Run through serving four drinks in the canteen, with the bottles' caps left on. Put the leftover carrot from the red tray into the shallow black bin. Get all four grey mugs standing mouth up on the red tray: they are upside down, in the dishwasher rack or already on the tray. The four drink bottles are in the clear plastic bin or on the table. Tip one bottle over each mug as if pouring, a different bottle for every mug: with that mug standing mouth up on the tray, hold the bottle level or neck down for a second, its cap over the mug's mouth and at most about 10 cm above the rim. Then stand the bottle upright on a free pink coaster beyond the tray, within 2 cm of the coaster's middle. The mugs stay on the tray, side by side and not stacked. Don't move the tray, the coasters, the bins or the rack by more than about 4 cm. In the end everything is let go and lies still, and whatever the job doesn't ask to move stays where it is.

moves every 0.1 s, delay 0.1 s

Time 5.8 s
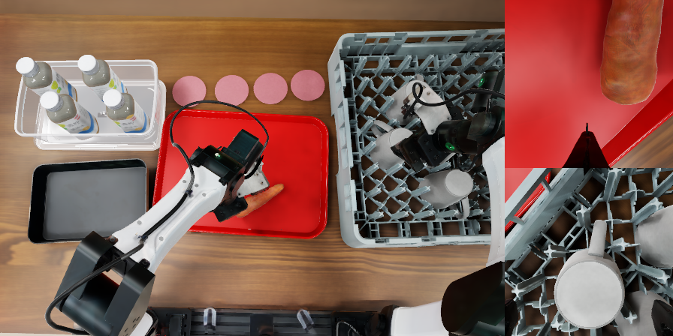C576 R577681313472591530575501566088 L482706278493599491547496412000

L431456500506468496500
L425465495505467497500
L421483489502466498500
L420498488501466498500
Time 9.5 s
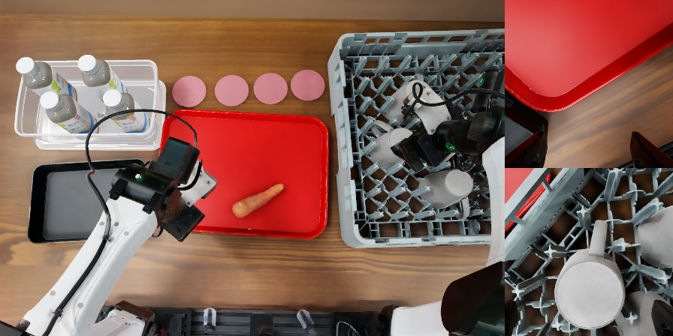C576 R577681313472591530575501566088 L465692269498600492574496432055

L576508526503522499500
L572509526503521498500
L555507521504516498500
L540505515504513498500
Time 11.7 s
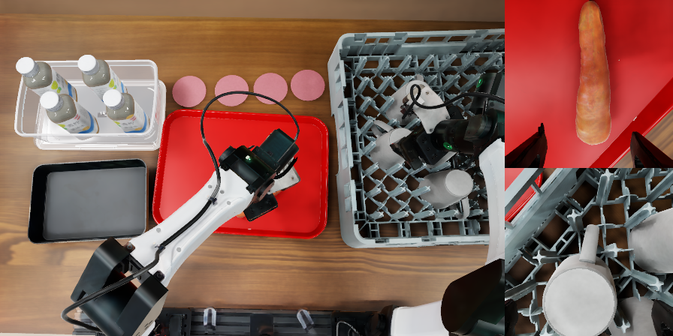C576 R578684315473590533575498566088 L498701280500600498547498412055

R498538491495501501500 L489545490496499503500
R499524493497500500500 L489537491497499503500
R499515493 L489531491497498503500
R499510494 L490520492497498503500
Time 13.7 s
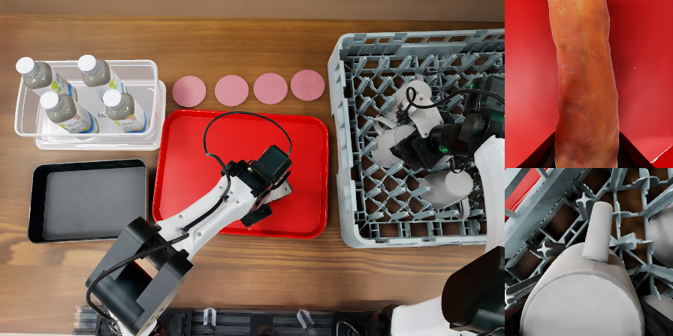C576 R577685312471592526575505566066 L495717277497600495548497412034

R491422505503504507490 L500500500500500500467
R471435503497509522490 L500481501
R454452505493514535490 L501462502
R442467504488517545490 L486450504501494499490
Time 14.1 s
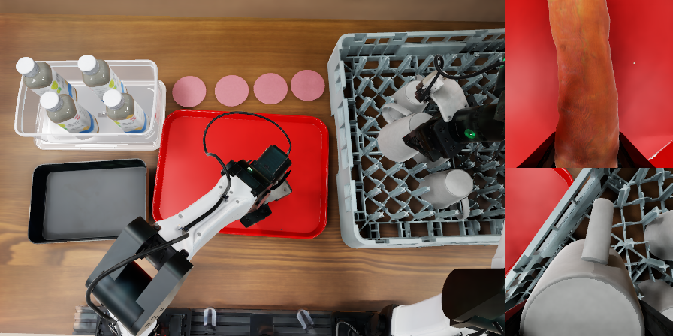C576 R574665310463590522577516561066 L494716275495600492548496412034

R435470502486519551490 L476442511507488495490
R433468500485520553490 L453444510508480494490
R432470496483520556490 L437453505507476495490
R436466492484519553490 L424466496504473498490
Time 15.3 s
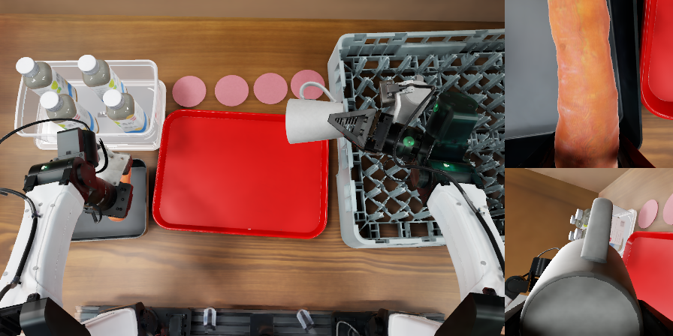C576 R534659312408516537525594521066 L425701277502600496600498492034

R481490485480502520490 L456541491499470499490
R481492488479503520490 L478535495499482499490
R483496493479505520490 L493530497500491499490
R487502499479505517490 L501516499
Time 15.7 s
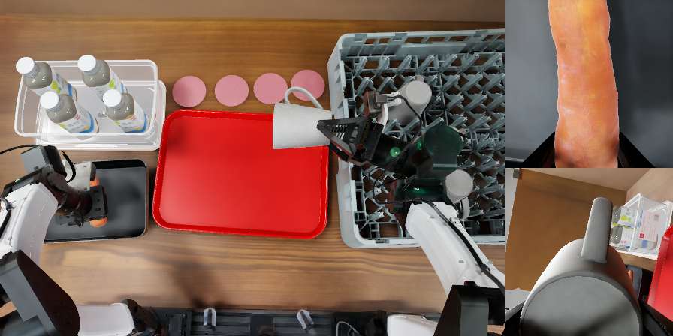C576 R526656307407500536506598517066 L410715276503600496597498522034

R492505503480506514490 L502506500
R497500506487506509490 L501499502
R501496506493505505490 L501498502
R502494505498504503490 L501498502
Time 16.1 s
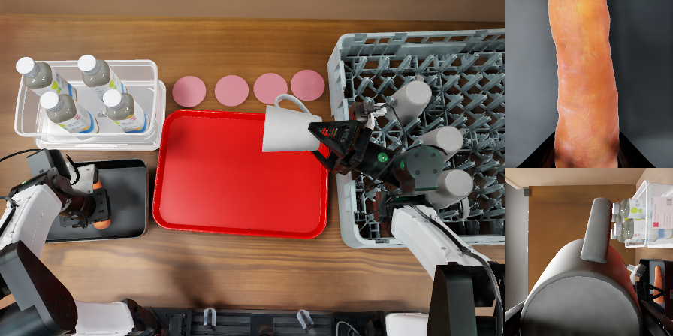C576 R523659307408495538494600500066 L410718275503600495597498524034

R502494504501504502490 L501498502
R502494503502503501490 L501498502
R502494503502503501490 L500498502
R501494502502502501490 L500498502
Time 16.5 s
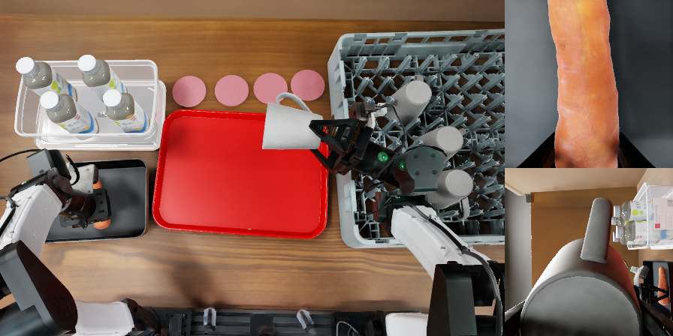C576 R523659307409494540493600497066 L410718276503600495597498524034

R501495501 L500498502
R501497501 L500498501
R500498500 L500498501
L500498501
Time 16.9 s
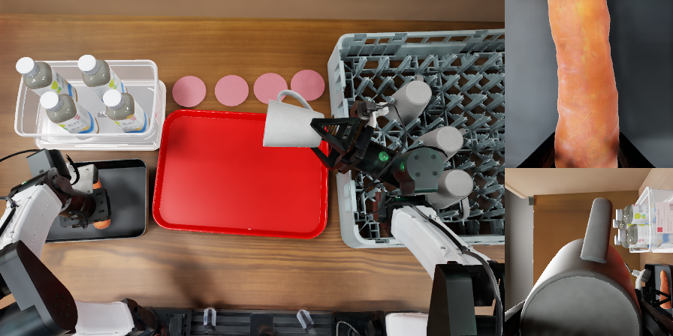C576 R523658308409493541492600499066 L410718276503600495597498525034

L500498501
L500498501
L500498501
L500499501500501500523
L500499501500501500523
L500498501500500500519
L500499501
hold
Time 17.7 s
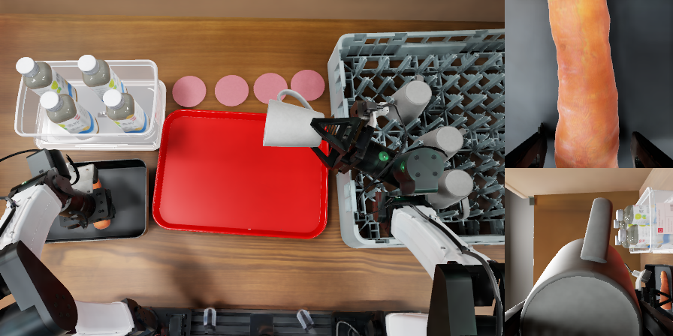C576 R523658308409493541492600499066 L410718276503600496597498525055

hold
L500481502
L499463503
L504447512505500498500
L510441519508500495500
L531447524510499484485
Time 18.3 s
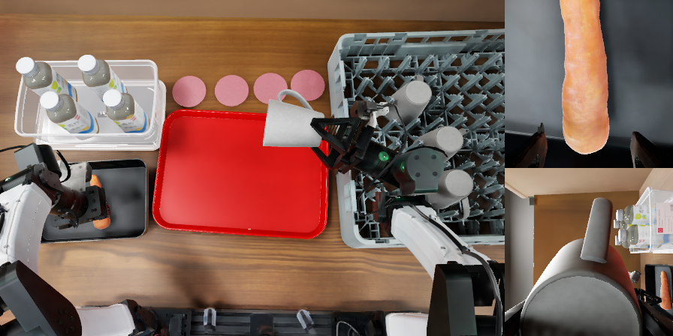C576 R523658308409493541492600499066 L411706275506600494597496525055

L549454531513499475485
L565460535514498467492
L573460537515497463500
L578459539516496460500
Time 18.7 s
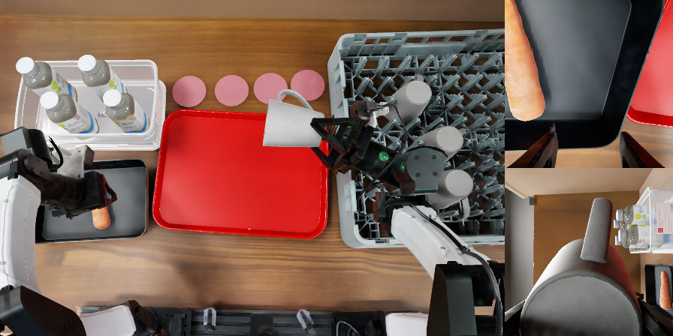C576 R523658308409493541492600499066 L425691281529596502593472524041

L581457538516496458500
L584455537516496455500
L585454537516496454500
L583458530512497453500
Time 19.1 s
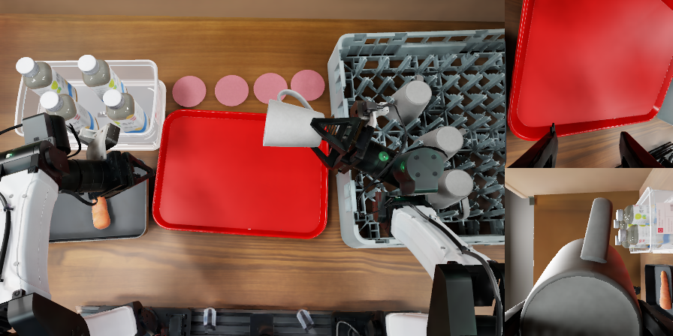C576 R523658308409493541492600499066 L448679293562576519575435517041

L581464520506498453500
L569472511500499458500
L559477501493500462500
L547485497489501468500
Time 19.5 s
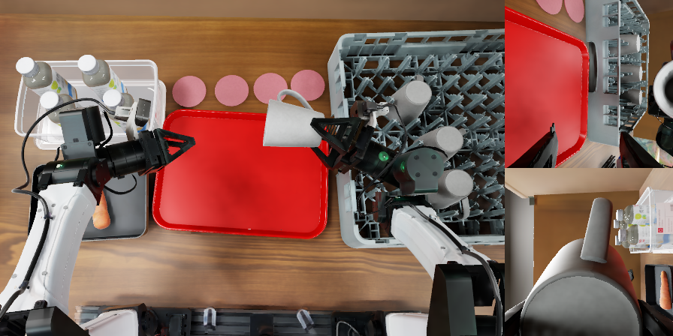C576 R523658308409493541492600499066 L470668304585541534544410497041

L540491495486502472500
L536497496485502476500
L534501497485502478500
L532508500483503480500
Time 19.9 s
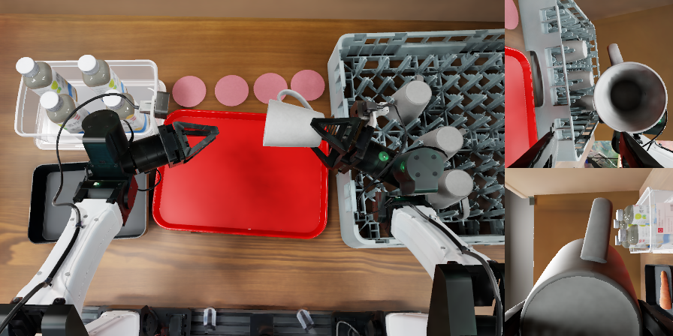C576 R523658308409493541492600499066 L482659306593514534520403486041

L529515503481502481500
L522519504481501486500
L516521504482500490500
L508519504486499494500
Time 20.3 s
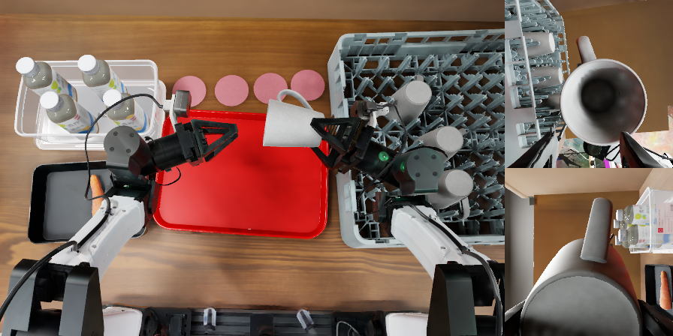C576 R523658308409493541492600499066 L491657306596498529502401490041

L505517503489498497500
L503516502491498499500
L503515502494499499500
L502514502495499500500
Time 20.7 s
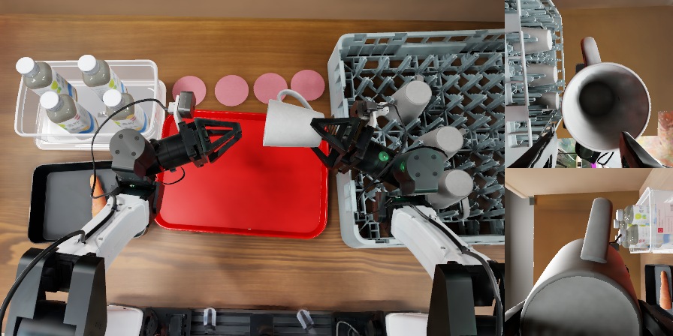C576 R523658308409493541492600499066 L492657307595497530498400496041

L502515502495499500500
L502513501496499500500
L501509501
L501503500
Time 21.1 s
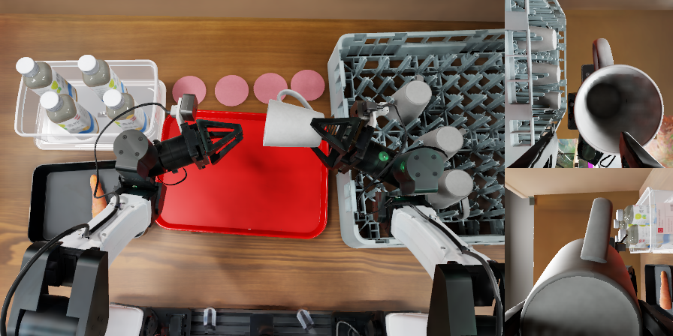C576 R523658308409493541492600499066 L492661307595498531498400500041

hold
hold
hold
hold
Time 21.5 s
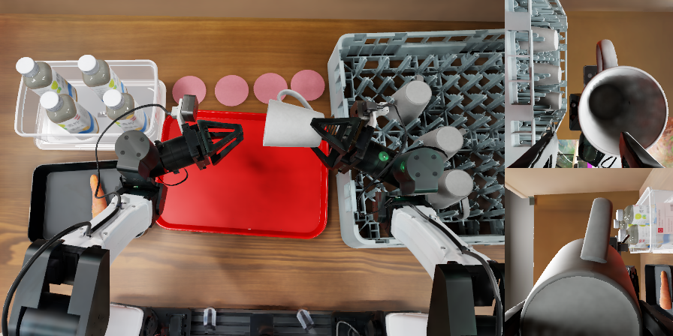C576 R523658308409493541492600499066 L492661308595498531498400501041

hold
L503500505
L507501509500499500500
L509501514
L510497518501498500500
L506493516
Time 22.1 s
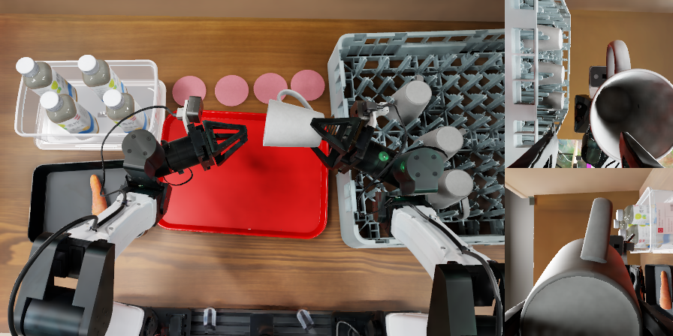C576 R523658308409493541492600499066 L495664309595499531498400503041

L503492512
L500493508
L500493507
L501493507
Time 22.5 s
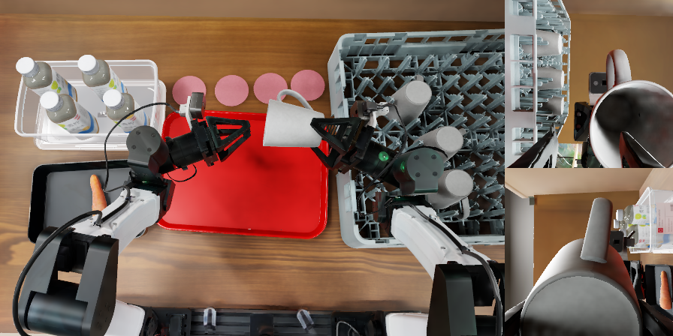C576 R523658308409493541492600499066 L496664310595499532498400502041

L501493507
L500494505
L500497502
hold
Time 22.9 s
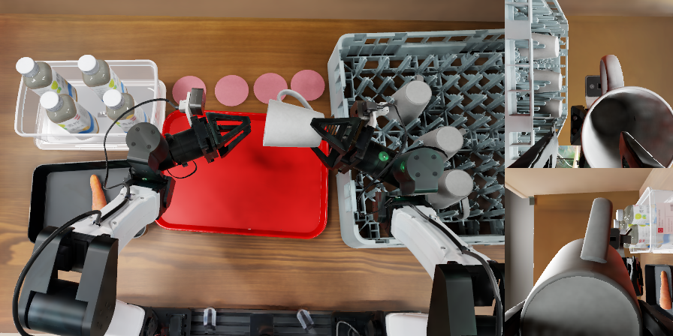C576 R523658308409493541492600499066 L496662312595499533498400501041

hold
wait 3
L508501500
L516501499
L528502498500501499500
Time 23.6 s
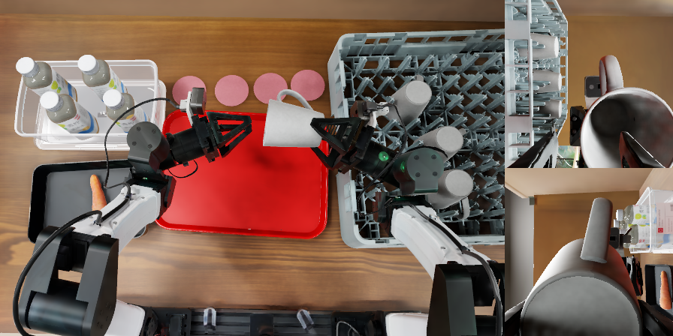C576 R523658308409493541492600499066 L497662312595499532498400501041

L534502498
L531502500499499498500
L525501501500497498500
L512499504500497498500
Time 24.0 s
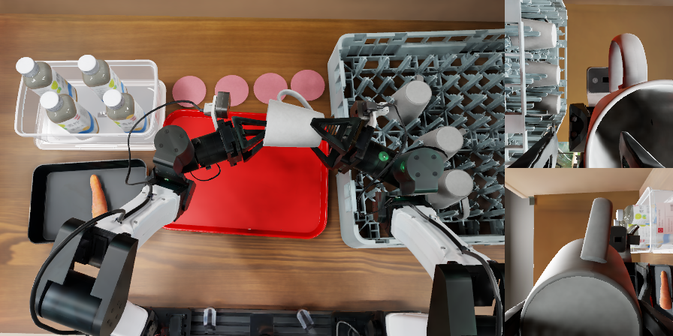C576 R523658308409493541492600499066 L508663309596498529498400502041

L504499504500497499500
L500499503
L500499502
hold
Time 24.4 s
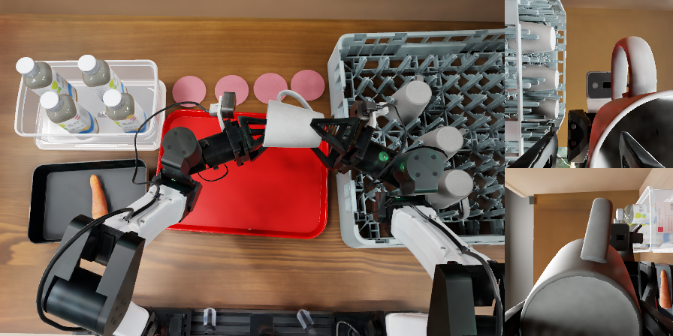C576 R523658308409493541492600499066 L510664310595498531497400502041

hold
L500499500500500500460
L500499500500500500460
L500502498500500500485
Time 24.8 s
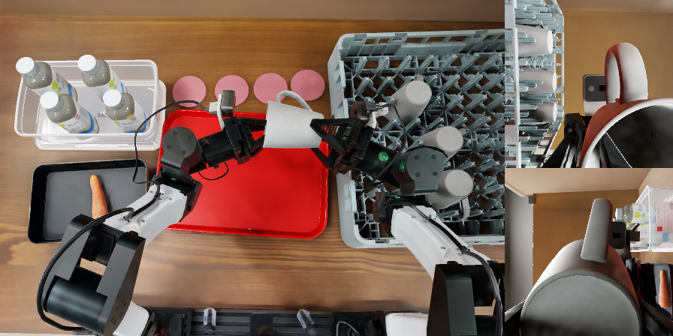C576 R523658308409493541493600500066 L510662311595497533496400501013

L500503497500501501492
L500504497500501501492
L500503497500501501492
R500500500498500500523 L500503497
R500500500498500500523 L500503498
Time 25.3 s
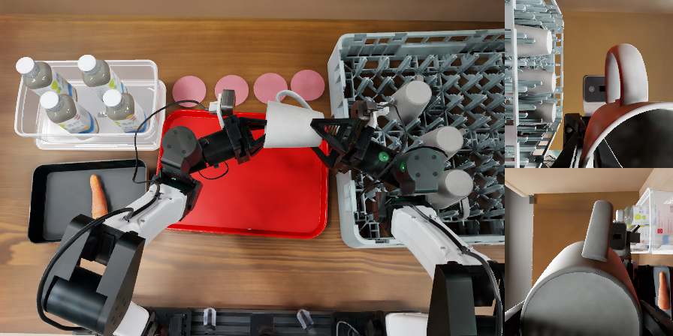C576 R523658308409493541493600500067 L510662311594497533496400501009

R500499500499500500518 L500503498
hold
R500503502
R500503501
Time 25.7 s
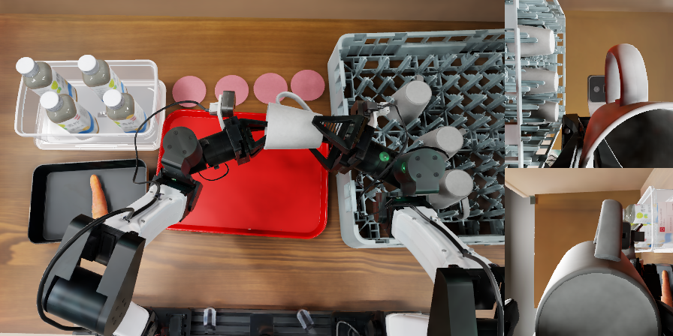C576 R523657307409493541492600499087 L510663311595497532497400501009

R508503501 L491499500
R515503500 L483499501
R528505501500501496500 L476501502501501507492
R540508503499502493500 L468503506504501514492
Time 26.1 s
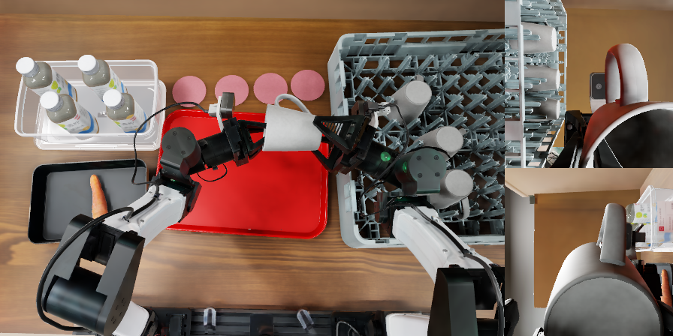C576 R525658307409494541492600497087 L509665310595500531498400504009

R539504505502502490500 L472500507511502521492
R532496504508501487500 L481489509520505524492
R524496503510499485500 L493476510529510527492
R523497505513499483500 L496475513533512531492
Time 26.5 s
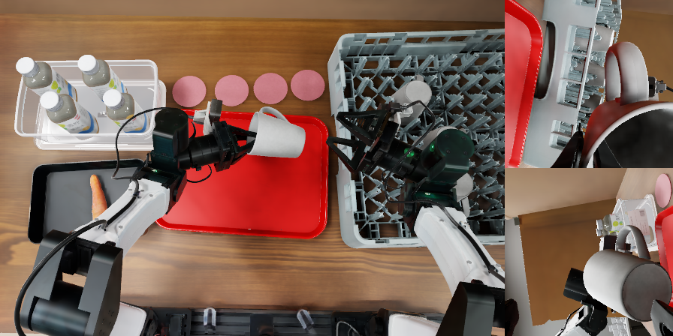C576 R536663309411507545499598482088 L502677310592528526524404517009

R524498509515499481500 L498483517534512539493
R526499512517500479500 L500491519534513545493
R533503519516501473500 L504498521534514549493
R540511526512503467500 L502507524532513552493
